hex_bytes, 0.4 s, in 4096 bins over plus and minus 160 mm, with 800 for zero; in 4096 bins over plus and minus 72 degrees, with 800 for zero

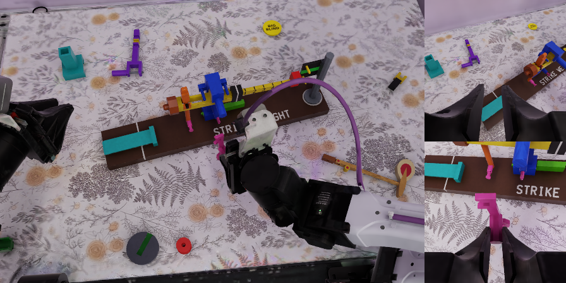R 22 677 284, -47 40 79, 88 16 44, 14. L -238 510 296, 36 11 93, 93 -7 -35, 20. Camera 813, -1 91 42, 100 1 0

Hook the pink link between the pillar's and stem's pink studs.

6DE7CF96D69D84159CFFF95154A6A197780D812C2A
